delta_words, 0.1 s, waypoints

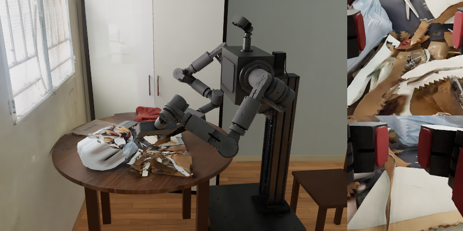R -76 801 1895, -78 21 -59, -61 0 80, 43. L -136 742 1702, -24 55 80, 97 5 25, 106. Camera 880, 0 34 94, 100 0 0

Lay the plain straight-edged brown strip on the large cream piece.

R right 3 down 10 near 6 tipaway 0 close 3 L right 1 down 2 away 1 tipaway 0
